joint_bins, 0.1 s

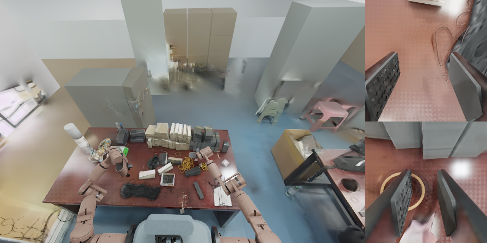R joints -32 96 57 -42 8 66 29, 711 -146 25, 56 0 -83, 0 -100 1, 24. L joints -138 -62 131 -97 -55 113 30, 484 419 105, 2 -5 -100, -97 -26 0, 47. Camera -55 -57 1249, 70 3 -71, 3 -100 -2

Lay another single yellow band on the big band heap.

128 129 128 130 127 127 128 74 128 128 128 128 128 128 128 148
